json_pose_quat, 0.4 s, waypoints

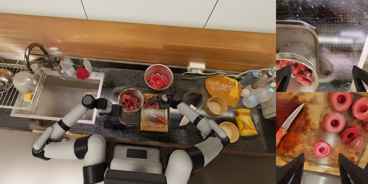R 428 -132 89, -6 19 -98, 97 26 -1, 50. L 316 175 188, 4 -2 -100, -1 100 -2, 89. Camera 54 5 1173, 39 2 -92, 8 -100 1
{"right": {"position": [0.428, -0.132, 0.089], "rotation": [0.083, -0.606, -0.789, -0.058], "gripper": 0.050}, "left": {"position": [0.316, 0.175, 0.188], "rotation": [0.021, -0.006, 1.000, -0.010], "gripper": 0.089}}

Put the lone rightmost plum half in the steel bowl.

{"right": {"position": [0.426, -0.132, 0.050]}}
